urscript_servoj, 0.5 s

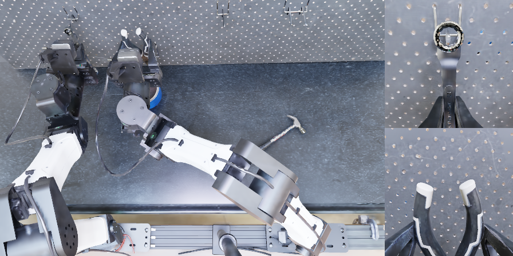R joints 58 124 84 51 57 -10, 420 149 244, 100 0 10, -1 -100 2, 59. L joints 13 88 39 39 12 1, 452 310 182, 98 0 -18, 0 -100 0, 11. Camera 55 -9 872, 26 5 -96, 0 -100 -6
servoj([1.0078, 2.1659, 1.4711, 0.8878, 1.0013, -0.1717]) # right
rq_move(93) # right
servoj([0.2260, 1.5443, 0.6778, 0.6870, 0.2160, 0.0243]) # left
rq_move(224) # left

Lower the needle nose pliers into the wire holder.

rq_move(202) # right
servoj([0.2209, 1.6116, 0.7028, 0.7438, 0.2109, 0.0190]) # left
rq_move(255) # left
